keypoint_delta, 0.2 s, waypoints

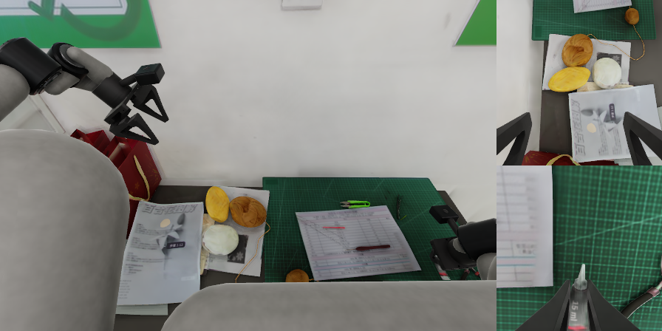R 473 623 273, 4 96 28, 100 -6 6, 14. L -205 327 440, 57 82 -2, -3 0 -100, 79. Base. Camera 678, -1 71 70, 100 2 0

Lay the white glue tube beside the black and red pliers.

R502505489510500503497501499 L500500500500500505500500496 B500500500
